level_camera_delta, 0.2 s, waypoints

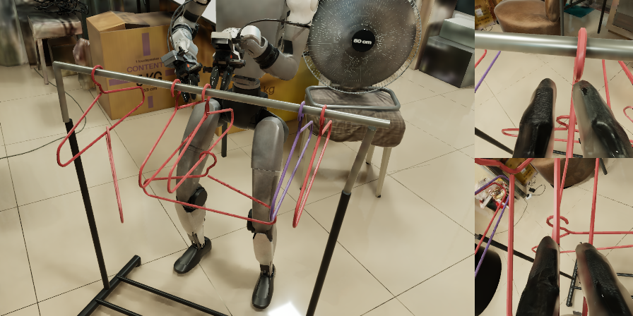R -103 480 1006, 15 41 -90, -82 56 11, 14. L -27 408 912, -17 38 -91, -98 5 20, 14. Camera 1317, 3 55 83, 100 -5 0

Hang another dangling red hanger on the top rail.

R464484507496500501513 L517520499498517501513
